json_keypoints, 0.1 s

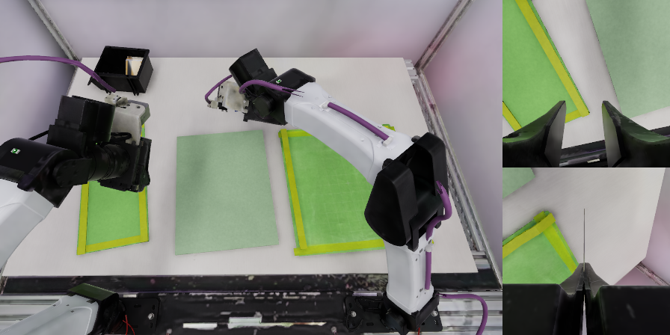R 456 -70 136, 60 -4 -80, 78 -18 60, 1. L 258 237 170, 50 -12 -86, -25 -97 0, 35. Camera 3 8 709, 45 -1 -89, -1 -100 1
{"right": {"points": [384.0, -65.2, 231.8, 448.3, -67.9, 130.0, 464.3, -71.7, 142.3]}, "left": {"points": [198.3, 251.9, 272.6, 251.1, 210.2, 169.5, 264.7, 263.8, 169.6]}}

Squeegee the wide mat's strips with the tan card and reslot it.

{"right": {"points": [402.5, -30.6, 234.0, 475.7, -28.4, 138.4, 490.5, -29.2, 151.8]}, "left": {"points": [198.4, 252.0, 272.8, 250.9, 209.8, 169.6, 264.8, 264.2, 169.8]}}
